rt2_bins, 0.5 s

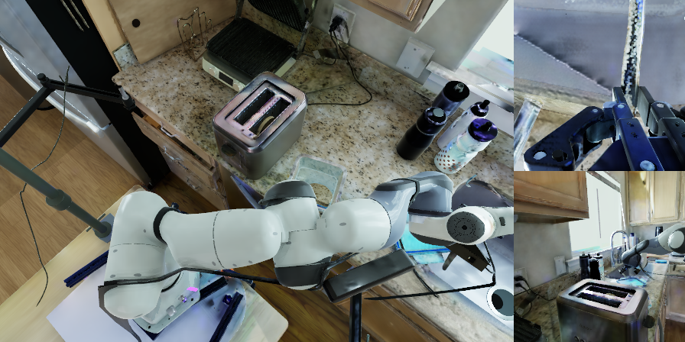R 704 -613 37, 63 -32 -71, 18 95 -26, 16. Camera 40 -292 984, 34 29 -90, 64 -77 -1

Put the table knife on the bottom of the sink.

0 128 129 128 128 129 127 150
